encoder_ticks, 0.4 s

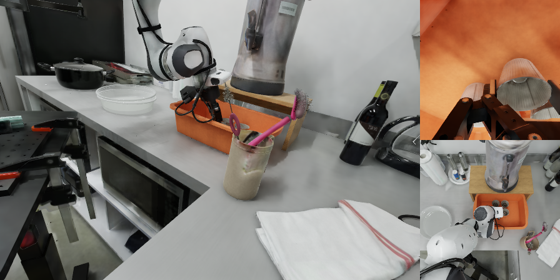R joints 23 45 -15 -114 -9 180 36, 672 90 44, 39 -9 -92, 23 97 0, 62. Camera 318 -512 299, 43 80 -42, 90 -41 14
2311,2564,1872,751,1949,4099,2453,62

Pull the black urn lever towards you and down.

2305,2562,1877,753,1945,4098,2449,75
